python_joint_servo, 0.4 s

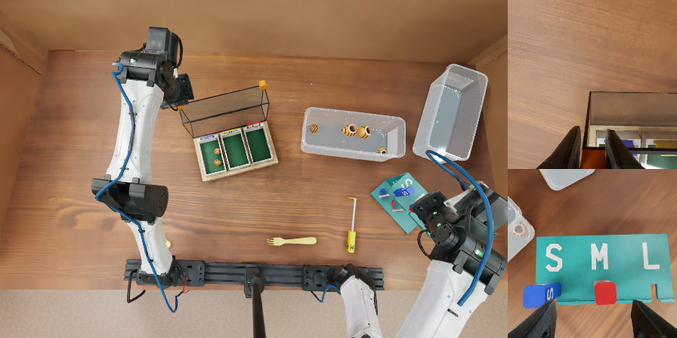R joints -34 63 63 -58 8 13, 209 -424 234, 35 -41 -84, -76 -65 0, 46. L joints -5 131 138 -82 -6 -20, 491 231 188, 25 8 -96, 29 -96 -1, 16. Camera 156 9 862, 20 0 -98, 4 -100 0
right.servo_j([-0.591, 1.095, 1.104, -1.017, 0.141, 0.223])
right.gripper.move(0.046)
left.servo_j([-0.095, 2.282, 2.409, -1.428, -0.102, -0.342])
left.gripper.move(0.016)

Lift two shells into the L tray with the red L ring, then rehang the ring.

right.servo_j([-0.678, 1.068, 0.953, -0.877, 0.062, 0.104])
left.servo_j([-0.102, 2.285, 2.404, -1.441, -0.091, -0.334])
left.gripper.move(0.011)
